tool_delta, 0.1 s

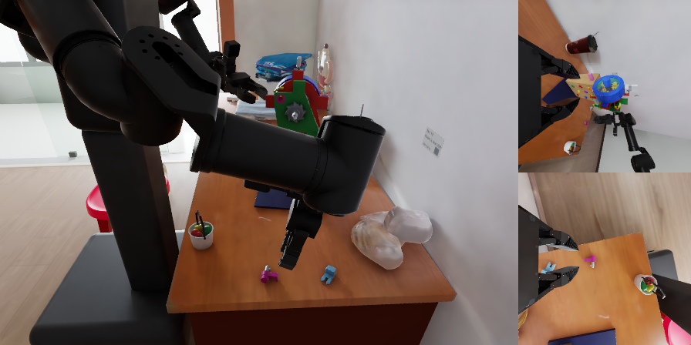R 53 471 454, -24 97 4, 19 0 98, 36. L -2 302 985, 63 21 -75, -77 0 -64, 44. Camera 552, 0 51 86, 100 1 0

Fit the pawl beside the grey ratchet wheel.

R500502501500500500501 L500500500500500500501
